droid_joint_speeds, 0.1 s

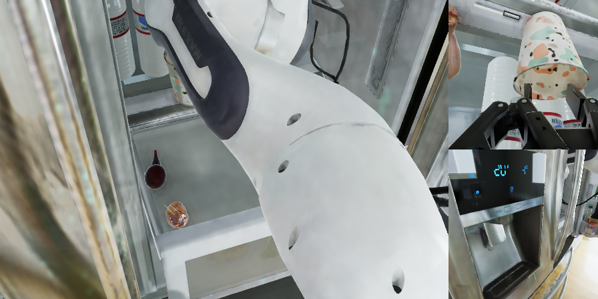R joints -1 29 -5 -70 27 130 -41, 840 -10 306, 56 24 -79, -40 91 0, 43. Camera 156 121 812, 65 -19 -74, -27 -96 1

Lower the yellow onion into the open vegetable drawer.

[-0.02, -0.18, 0.00, -0.16, 0.14, 0.15, -0.05, 0.46]
